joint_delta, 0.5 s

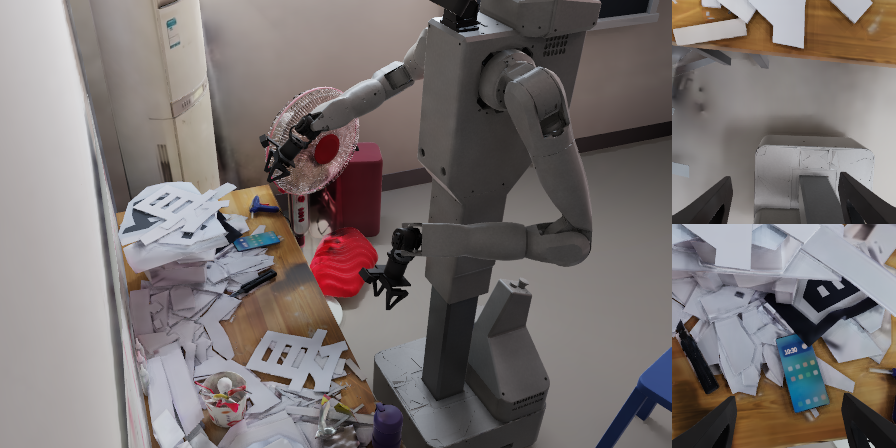R joints 18 -54 3 114 -78 -34 -40, 502 -429 306, 66 -12 -74, -19 -98 -1, 64. L joints -20 18 -23 -114 63 54 -59, 342 130 146, 31 1 -95, 4 -100 1, 64. Torso joints -94. Base. Head 0 60. Camera 1031 1420 1411, -32 -76 -56, -92 39 0

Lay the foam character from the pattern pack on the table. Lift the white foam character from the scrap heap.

R500500500500500500500501 L500500500500500500500501 B525506500
